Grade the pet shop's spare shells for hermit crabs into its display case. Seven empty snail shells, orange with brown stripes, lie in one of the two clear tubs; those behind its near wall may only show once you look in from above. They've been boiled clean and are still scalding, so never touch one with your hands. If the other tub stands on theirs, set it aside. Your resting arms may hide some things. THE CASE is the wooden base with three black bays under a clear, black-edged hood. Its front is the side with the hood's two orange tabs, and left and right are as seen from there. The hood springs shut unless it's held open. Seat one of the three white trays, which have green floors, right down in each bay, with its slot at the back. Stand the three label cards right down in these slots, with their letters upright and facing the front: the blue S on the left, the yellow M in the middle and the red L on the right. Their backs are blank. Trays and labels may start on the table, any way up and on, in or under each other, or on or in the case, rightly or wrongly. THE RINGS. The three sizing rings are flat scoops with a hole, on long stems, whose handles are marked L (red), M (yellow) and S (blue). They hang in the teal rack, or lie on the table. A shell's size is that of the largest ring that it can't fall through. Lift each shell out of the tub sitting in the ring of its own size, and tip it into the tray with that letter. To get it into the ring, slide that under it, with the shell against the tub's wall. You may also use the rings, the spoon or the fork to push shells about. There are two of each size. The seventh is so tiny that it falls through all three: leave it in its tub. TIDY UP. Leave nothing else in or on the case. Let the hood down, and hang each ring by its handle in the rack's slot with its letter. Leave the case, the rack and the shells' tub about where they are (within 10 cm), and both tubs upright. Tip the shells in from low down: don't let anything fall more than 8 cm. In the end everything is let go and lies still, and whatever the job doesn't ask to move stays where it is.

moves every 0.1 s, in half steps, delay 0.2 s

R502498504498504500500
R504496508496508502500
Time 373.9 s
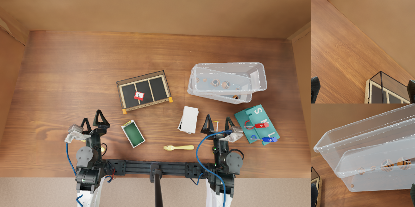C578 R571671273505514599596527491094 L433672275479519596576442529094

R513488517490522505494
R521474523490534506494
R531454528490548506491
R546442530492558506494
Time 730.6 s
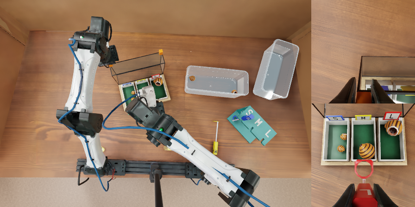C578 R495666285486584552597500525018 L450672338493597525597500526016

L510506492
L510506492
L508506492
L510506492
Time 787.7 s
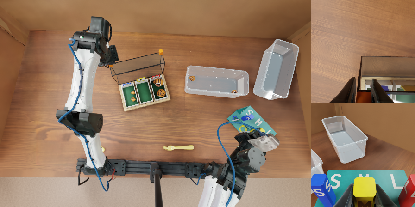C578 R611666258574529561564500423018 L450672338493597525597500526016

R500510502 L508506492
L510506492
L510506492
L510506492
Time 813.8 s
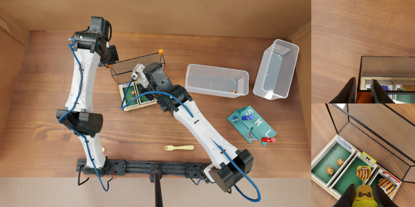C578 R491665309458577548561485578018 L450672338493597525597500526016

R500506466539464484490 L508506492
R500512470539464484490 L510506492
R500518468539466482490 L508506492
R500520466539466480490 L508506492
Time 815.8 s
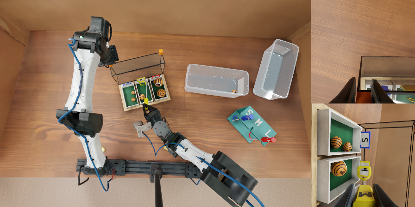C578 R490688288446535576486406532018 L450672338493597525597500526016

R509544486517498481490 L510506492
R507534490511500485490 L508506492
R505530488509498486490 L508506492
R503528488511498487490 L510506492
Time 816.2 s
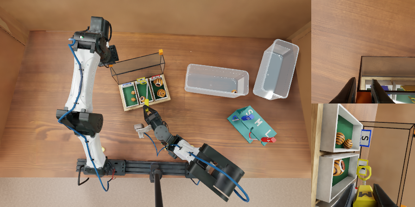C578 R491692287447528580480404520018 L450672338493597525597500526016

R503530488513498487490 L510506492
R505534486511498487490 L510506492
R505528488505500488490 L510506492
R505522490501500490490 L510506492
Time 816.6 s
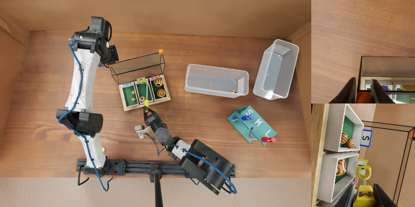C578 R490694286447523582477403512018 L450672338493597525597500526016

R504514492 L510506492
R504514492 L508506492
R502514492 L510506492
R502514492 L510506492
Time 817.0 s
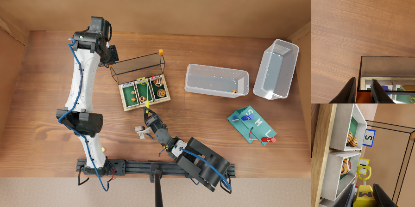C578 R491695286448523582474404511018 L450672338493597525597500526016

R502512494 L508506492
R502506496 L510506492
L510506492
L508506492
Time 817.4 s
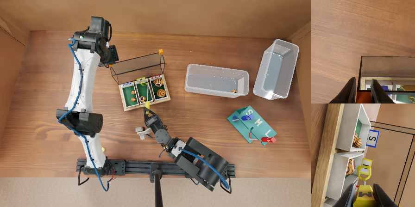C578 R491697285448525582472405511018 L450672338493597525597500526016

L508506492
L510506492
L510506492
R492480506500500506490 L510506492
R485460513499500512490 L510506492
R485430515493502520490 L510506492
R483394519490502531490 L508506492
R483372521482506543490 L508506492
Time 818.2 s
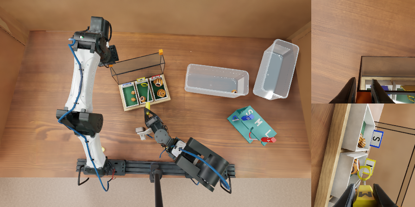C578 R492698285449530581469406515018 L450672338493597525597500526016

R485376521476508547490 L510506492
R491390522470512550490 L510506492
R493396524466514550490 L510506492
R497400526465516552490 L510506492
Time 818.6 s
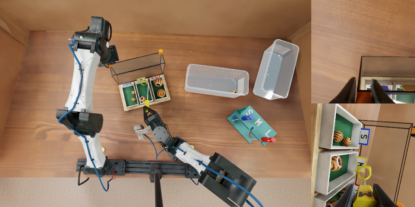C578 R491685286449534579482406529018 L450672338493597525597500526016

R499396528467518554490 L508506492
R510396532471522556490 L508506492
R520396531477526553490 L510506492
R538400530483534551490 L510506492
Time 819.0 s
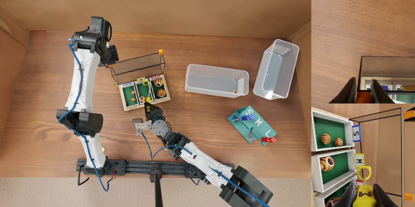C578 R493678288451541577498411546018 L450672338493597525597500526016

R550404530488540549490 L508506492
R562406529492544546490 L508506492
R574408532494550544490 L510506492
R580412534496552544490 L510506492
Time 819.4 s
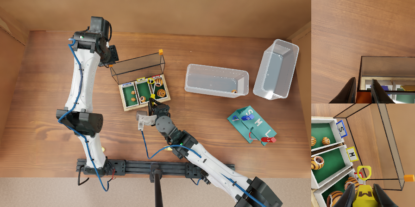C578 R498670290456542580521418554018 L450672338493597525597500526016

R582414534498554544490 L510506492
R586422532498554542490 L508506492
R586428530500556540490 L510506492
R588432530500556540490 L508506492
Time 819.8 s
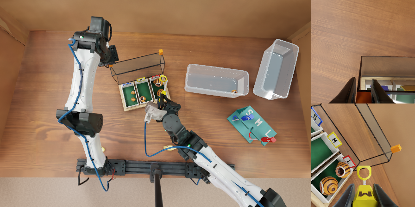C578 R510664294471541587545426550018 L450672338493597525597500526016

R588436528500556542490 L510506492
R590438528502556542490 L510506492
R587440526504554542490 L510506492
R587440526504554540490 L508506492
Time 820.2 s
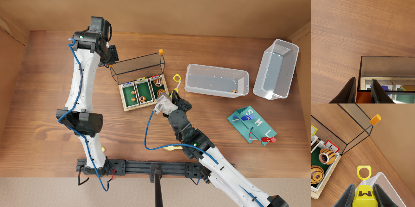C578 R523661297490543590565435539018 L450672338493597525597500526016

R587442524504554540490 L510506492
R585442524504554540490 L508506492
R585444522504554540490 L508506492
R585450522504554540490 L510506492
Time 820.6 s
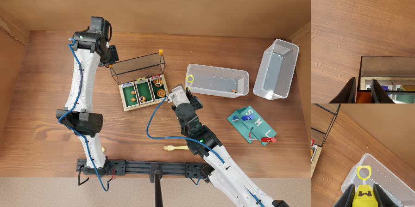C578 R536659300507546588581446522018 L450672338493597525597500526016

R583456524504554538490 L510506492
R583460524504554536490 L510506492
R581460524504554536490 L508506492
R581458522504554536490 L508506492
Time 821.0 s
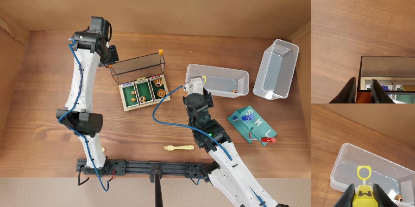C578 R551656303525553581591460498018 L450672338493597525597500526016

R581458522506554536490 L510506492
R581460522506554534490 L510506492
R579462520506554534490 L508506492
R577464520506552534490 L510506492
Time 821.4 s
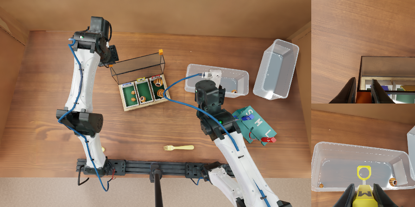C578 R562654305537560571592469477018 L450672338493597525597500526016

R577466520506552534490 L510506492
R577466520506552534490 L508506492
R575468520506552534490 L508506492
R573468520508550534490 L510506492
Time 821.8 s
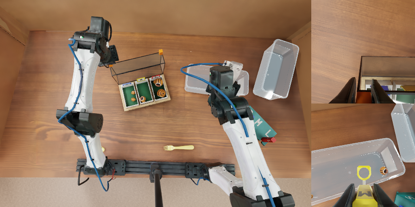C578 R575652308547568557586479454018 L450672338493597525597500526016

R573470520508550532490 L510506492
R575470518506552532490 L508506492
R575472518506552532490 L510506492
R567480519507552528490 L510506492
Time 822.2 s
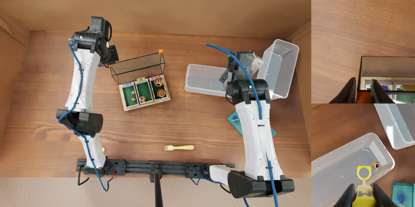C578 R589650310550578539572488432018 L450672338493597525597500526016

R557490517509552524490 L510506492
R539510514509554518490 L510506492
R527524511511558513490 L508506492
R518534503512560509490 L508506492
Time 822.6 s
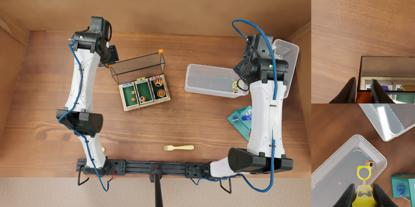C578 R598651313549583526556492418018 L450672338493597525597500526016

R520536499514564505490 L510506492
R524532491514564505490 L510506492
R525528489514562507490 L508506492
R522510491514548505490 L508506492
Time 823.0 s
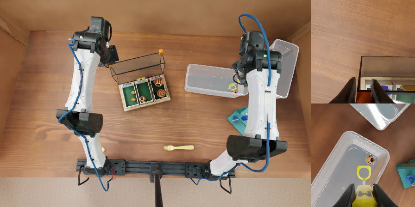C578 R599661314549586511530496405018 L450672338493597525597500526016

R524504491514544505490 L508506492
R523504489514540505490 L510506492
R521508489512536507490 L510506492
R517510487508532508490 L508506492
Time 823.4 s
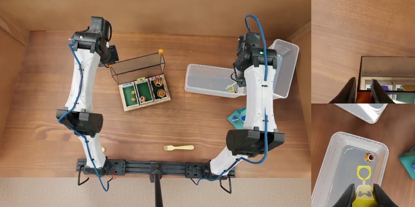C578 R600665314549587506512500401018 L450672338493597525597500526016

R513508487504524506490 L508506492
R513512489504522506490 L510506492
R513512487504522506490 L510506492
R515514483502524506490 L510506492
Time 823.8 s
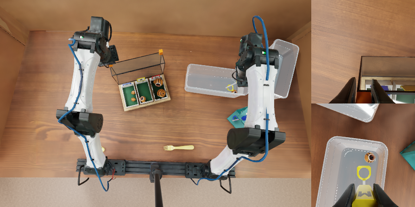C578 R602666313547588504500505400018 L450672338493597525597500526016

R513518481500524506490 L508506492
R511514483498518506490 L508506492
R509510486498514504490 L510506492
R509506488498510502490 L510506492
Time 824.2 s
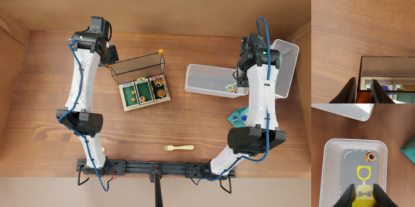C578 R603668313545589502491507401018 L450672338493597525597500526016

R509504488498508502490 L508506492
R509504488496508502490 L508506492
R509504486496508502490 L510506492
R510504492498506502490 L510506492
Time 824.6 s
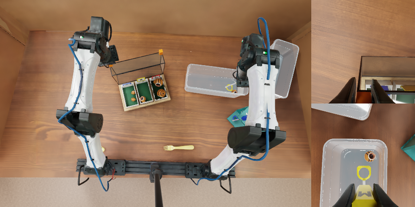C578 R603668312545589502489507401018 L450672338493597525597500526016

R506500496 L508506492
L508506492
L510506492
L510506492
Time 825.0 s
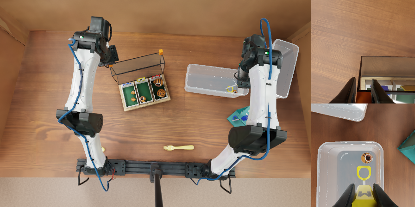C578 R604669311544590500486506401018 L450672338493597525597500526016

L508506492
L508506492
R500504500498500500490 L510506492
R500512500496500500490 L510506492
R502526504492500500490 L510506492
R502536506490500501490 L510506492
R502534506492500500490 L508506492
R502526506494500500490 L508506492
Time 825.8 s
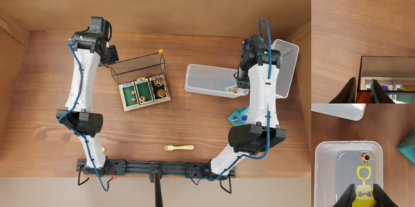C578 R604671311543590497486504401018 L450672338493597525597500526016

R502520506 L508506492
R502522508 L508506492
R502522506496500500490 L508506492
R502524508 L510506492
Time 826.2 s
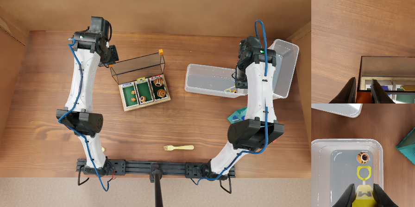C578 R604675311543590494486500401018 L450672338493597525597500526016

R503524510496500500490 L510506492
R503520510 L508506492
R503514510 L508506492
R502504508 L510506492
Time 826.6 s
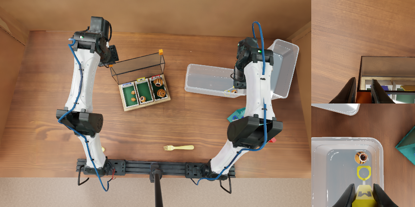C578 R604679311542590491486496401018 L450672338493597525597500526016

R502500508 L510506492
R502502508 L510506492
R502500508 L508506492
R502500508 L510506492
R502500504 L508506492
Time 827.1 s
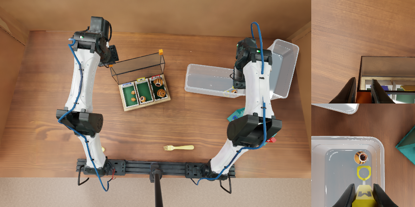C578 R604679312542590491486496401018 L450672338493597525597500526016

R502500504 L510506492
R502500504 L508506492
R502500504 L510506492
L508506492
L510506492
L508506492
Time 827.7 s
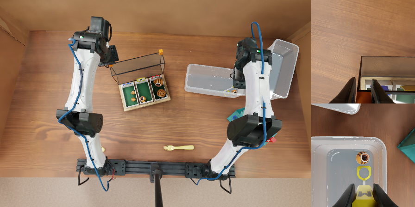C578 R604679312542590491486497401018 L450672338493597525597500526016

R508500504500500494490 L510506492
R516500507499500488490 L508506492
R524496505497500484490 L510506492
R524494501497500482490 L510506492
R524490497495500482490 L510506492
R520488495497500484490 L508506492
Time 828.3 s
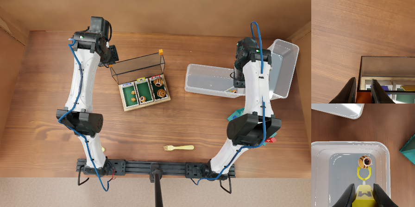C578 R606679313546588491486498401018 L450672338493597525597500526016

R522484493497500482490 L508506492
R526478493497500480490 L508506492
R520482491495500484490 L510506492
R514486493497500488490 L510506492
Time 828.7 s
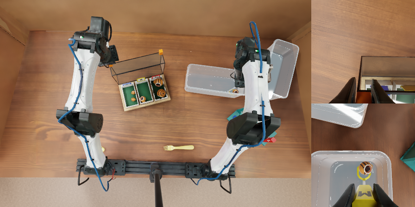C578 R609679313553584490486498401018 L450672338493597525597500526016

R510488494498500492490 L510506492
R508490494498500492490 L508506492
R508490494498500494490 L510506492
R506490494498500494490 L508506492
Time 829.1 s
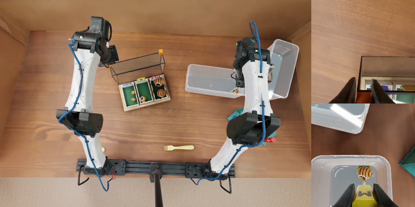C578 R610678313555583490486498401018 L450672338493597525597500526016

R504492494 L508506492
R504492496 L510506492
R502494498 L510506492
R500496498 L508506492
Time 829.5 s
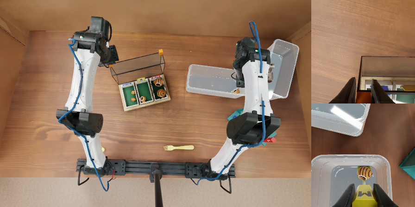C578 R611677313557582490486497401018 L450672338493597525597500526016

R500496498 L510506492
L508506492
L510506492
L510506492
L510506492
L510506492
L510506492
L510506492
L508506492
R498494498 L508506492
R498490498502500500490 L510506492
R496478498506500502490 L510506492
R494468496510500501490 L508506492
R484454491515498511490 L508506492
R473446487517498519490 L510506492
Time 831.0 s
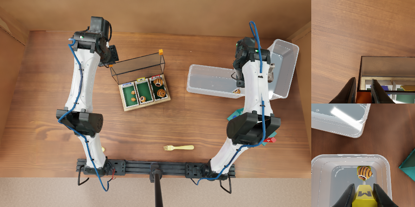C578 R611677313557581490486498401018 L450672338493597525597500526016

R467456484515498525490 L510506492
R465470488514498529490 L510506492
R472486495509496524490 L510506492
R478494501505496516490 L508506492
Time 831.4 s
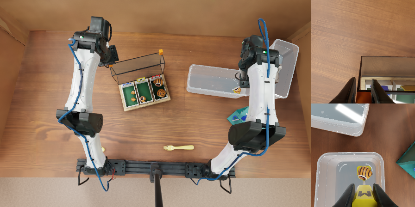C578 R609669311552585496485504401018 L450672338493597525597500526016

R484496503505496512490 L508506492
R488496503502496508490 L510506492
R488494503504496508490 L510506492
R490494503504498506490 L508506492
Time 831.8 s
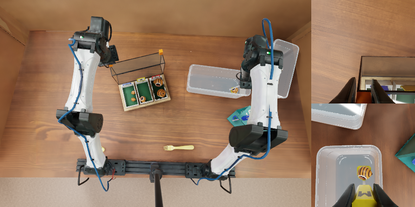C578 R607669310547588497485505401018 L450672338493597525597500526016

R492492502504498506490 L508506492
R494494502 L510506492
R498496502 L510506492
L508506492
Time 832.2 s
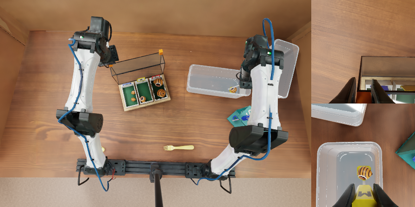C578 R606668310545589498486506401018 L450672338493597525597500526016

L510506492
R502496500 L508506492
L508506492
L510506492
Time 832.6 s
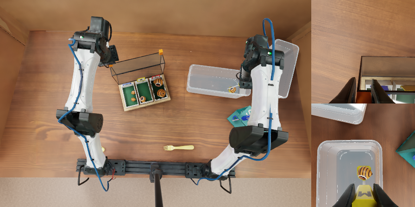C578 R606668310544590499486506401018 L450672338493597525597500526016

L510506492
L510506492
L508506492
R500494502498494498490 L510506492
R498486502498490496490 L510506492
R494466506498476492490 L508506492
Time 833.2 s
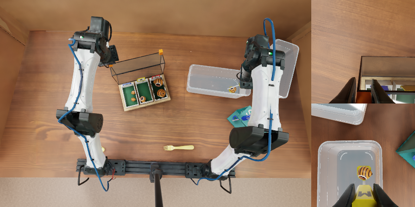C578 R606668310544590499486506401018 L450672338493597525597500526016

R492446506497464490490 L508506492
R490430508495454486490 L510506492
R486422509495448484490 L510506492
R481428511493444484490 L510506492
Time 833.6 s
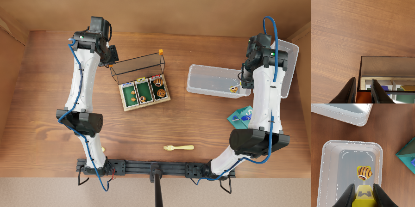C578 R606663310546589503496506400018 L450672338493597525597500526016

R478434509491442484490 L510506492
R466446508489442485490 L508506492
R454456506489442487490 L508506492
R436472507493440488490 L508506492
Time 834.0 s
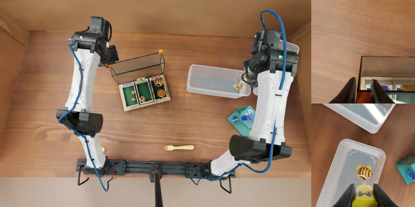C578 R603651311549586516526503403018 L450672338493597525597500526016

R424488506494440492490 L510506492
R410508501492442494490 L510506492
R402522501490442499490 L510506492
R428526502490458499490 L510506492
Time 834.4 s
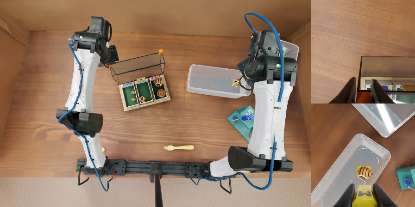C578 R593644311547583531552502415018 L450672338493597525597500526016

R428526500490458501490 L510506492
R420526502494456500490 L508506492
R430524502494462500490 L510506492
R424522500494460500490 L510506492
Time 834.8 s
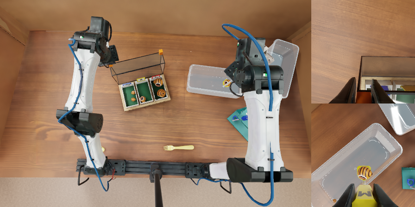C578 R584645311541583538568500427018 L450672338493597525597500526016

R418522500494456500490 L508506492
R430524500494464500490 L508506492
R424524500494460500490 L510506492
R416526498494456500490 L510506492
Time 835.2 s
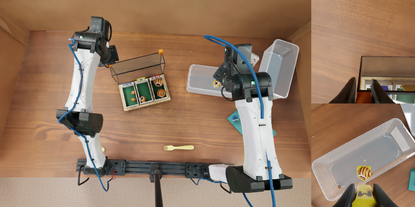C578 R573646310533583545581499442018 L450672338493597525597500526016

R428524500494464500490 L510506492
R422524498494460502490 L508506492
R416524498494456500490 L510506492
R428524498494462500490 L508506492
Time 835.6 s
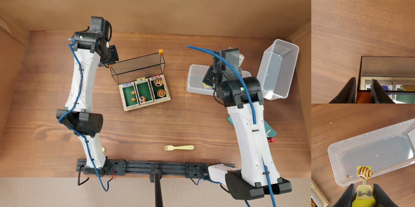C578 R562647310524583551591499459018 L450672338493597525597500526016

R422524496494460500490 L508506492
R416526496494456500490 L508506492
R426524496494462502490 L510506492
R422526494494458502490 L510506492
